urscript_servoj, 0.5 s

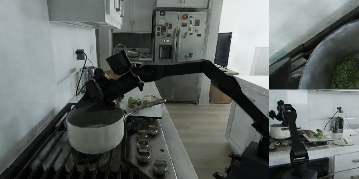R joints 44 139 132 -23 -8 35, 468 487 184, 51 70 -50, 42 -72 -56, 74. Camera -22 747 420, 67 -68 -30, -71 -71 2
servoj([0.7680, 2.4303, 2.3001, -0.4072, -0.1436, 0.6125])
rq_move(34)

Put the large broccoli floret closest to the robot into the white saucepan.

servoj([0.7655, 2.2358, 2.2578, -0.7048, -0.0504, 0.3905])
rq_move(32)
